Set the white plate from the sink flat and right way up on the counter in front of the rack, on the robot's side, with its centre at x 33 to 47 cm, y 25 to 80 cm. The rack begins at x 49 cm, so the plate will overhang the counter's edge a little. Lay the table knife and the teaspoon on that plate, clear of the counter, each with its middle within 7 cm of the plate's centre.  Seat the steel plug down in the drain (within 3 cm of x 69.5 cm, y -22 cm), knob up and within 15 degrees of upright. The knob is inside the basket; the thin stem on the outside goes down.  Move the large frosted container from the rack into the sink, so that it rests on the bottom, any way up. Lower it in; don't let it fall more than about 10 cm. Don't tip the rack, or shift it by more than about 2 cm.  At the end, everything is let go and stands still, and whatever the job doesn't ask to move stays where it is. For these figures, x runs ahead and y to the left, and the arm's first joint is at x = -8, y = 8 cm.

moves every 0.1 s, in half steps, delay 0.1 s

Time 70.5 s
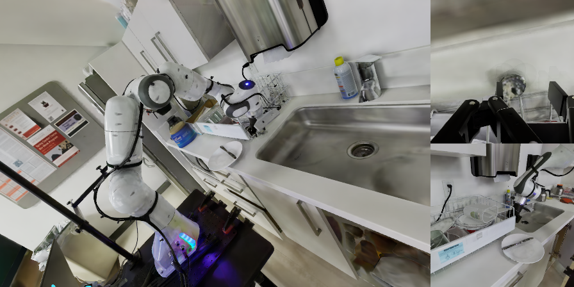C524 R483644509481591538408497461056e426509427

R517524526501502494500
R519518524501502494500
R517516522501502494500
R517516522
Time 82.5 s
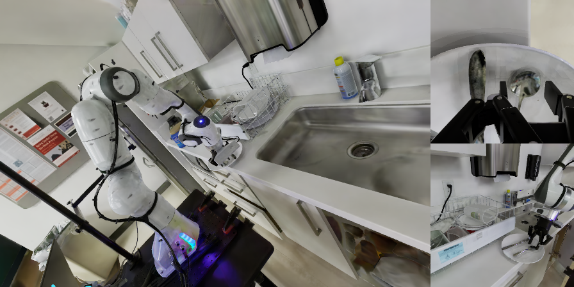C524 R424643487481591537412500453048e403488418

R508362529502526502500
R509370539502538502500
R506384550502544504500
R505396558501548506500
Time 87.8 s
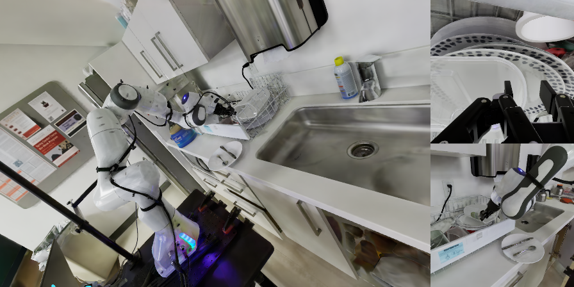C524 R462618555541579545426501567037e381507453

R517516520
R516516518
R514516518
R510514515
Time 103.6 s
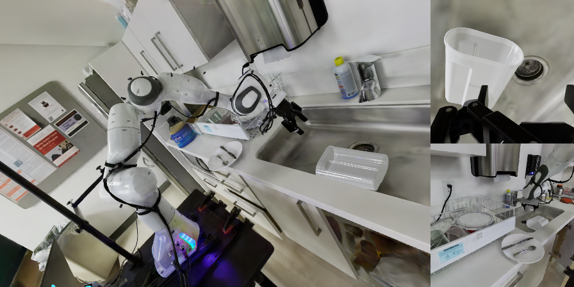C524 R531634452532593480553500585087e411515447

hold
hold
hold
hold
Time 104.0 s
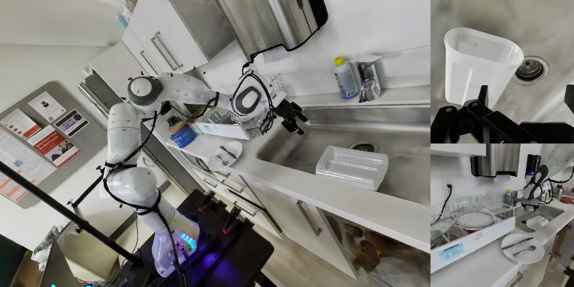C524 R531634452532593480553500585087e411515447

hold
hold
hold
hold
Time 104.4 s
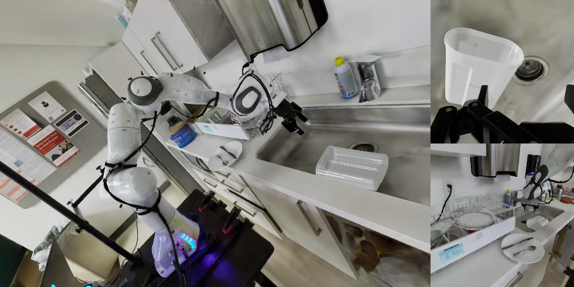C524 R531634452532593480553500585087e411515447

hold
hold
hold
hold
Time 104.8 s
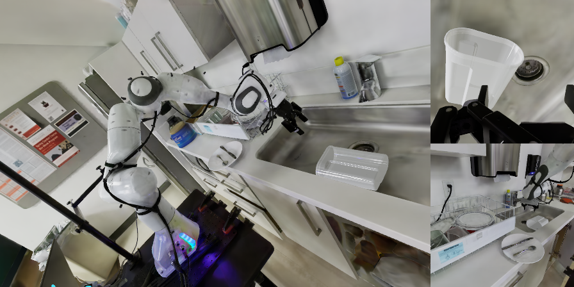C524 R531634452532593480553500585087e411515447

done
